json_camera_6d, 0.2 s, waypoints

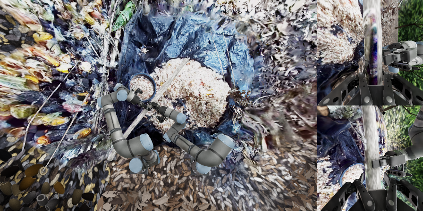R -65 -5 1575, -79 -34 52, -34 -46 -82, 71. L -89 30 1579, 74 55 38, 37 15 -92, 48. Camera 1970, -5 -30 -95
{"right": {"position": [-0.065, -0.005, 1.575], "rotation": [-0.517, 0.821, -0.242, -0.341, -0.456, -0.822], "gripper": 0.071}, "left": {"position": [-0.089, 0.030, 1.579], "rotation": [0.564, -0.820, 0.095, 0.368, 0.147, -0.918], "gripper": 0.048}}

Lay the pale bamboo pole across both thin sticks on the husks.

{"right": {"position": [-0.009, 0.021, 1.542], "rotation": [-0.515, 0.822, -0.241, -0.345, -0.457, -0.820], "gripper": 0.071}, "left": {"position": [-0.114, 0.030, 1.571], "rotation": [0.538, -0.838, 0.087, 0.400, 0.163, -0.902], "gripper": 0.007}}
